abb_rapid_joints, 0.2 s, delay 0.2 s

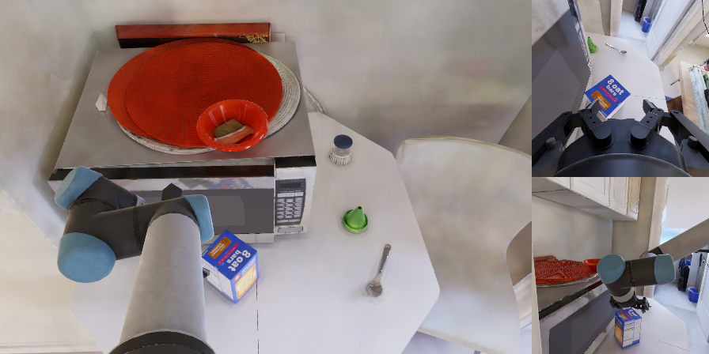R joints -156 -72 106 -110 -128 98, 468 184 192, 7 -64 -76, -94 -29 15, 85. Camera 129 -9 912, 61 11 -78, 18 -98 -1
MoveAbsJ [-156.4,-72.3,106.4,-109.8,-128.2,98.3], vmax, fine, tool0;
g_MoveTo 85.0;

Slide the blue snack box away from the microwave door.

MoveAbsJ [-147.4,-63.9,104.9,-114.1,-135.6,113.2], vmax, fine, tool0;
